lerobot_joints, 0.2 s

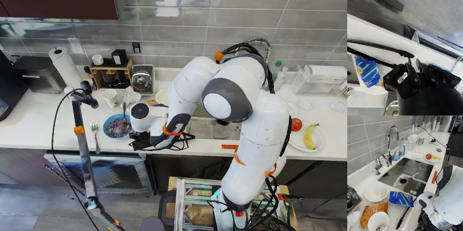R joints 42 14 15 -140 -44 163 75, 265 460 243, 23 13 -96, -39 92 3, 24. Camera -267 249 1131, 62 5 -78, 8 -100 0
{"j1.pos": 42.2, "j2.pos": 14.3, "j3.pos": 15.4, "j4.pos": -139.5, "j5.pos": -44.5, "j6.pos": 163.4, "j7.pos": 74.8, "grip.pos": 27}

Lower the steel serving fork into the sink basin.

{"j1.pos": 52.2, "j2.pos": 19.8, "j3.pos": 10.4, "j4.pos": -133.1, "j5.pos": -57.4, "j6.pos": 161.2, "j7.pos": 91.1, "grip.pos": 28}
